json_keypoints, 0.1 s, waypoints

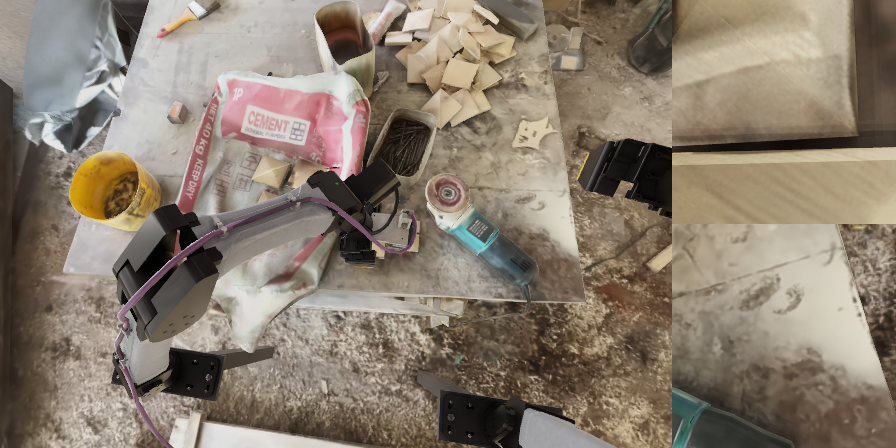R 344 -377 291, 47 -9 -88, -22 -98 -1, 93. L 305 -50 16, 0 -31 -95, -100 1 0, 70. Camera 110 -46 716, 30 10 -95, 14 -99 -6
{"right": {"points": [287.6, -365.2, 396.2, 356.2, -321.6, 291.5, 331.6, -431.5, 290.1]}, "left": {"points": [305.8, -13.5, 130.7, 260.5, -49.8, 16.4, 350.3, -50.6, 16.4]}}

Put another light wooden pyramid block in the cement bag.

{"right": {"points": [287.2, -365.2, 395.0, 356.7, -321.7, 290.9, 331.2, -431.3, 288.9]}, "left": {"points": [311.7, 34.8, 202.2, 297.9, -8.9, 88.6, 346.8, -10.6, 93.9]}}
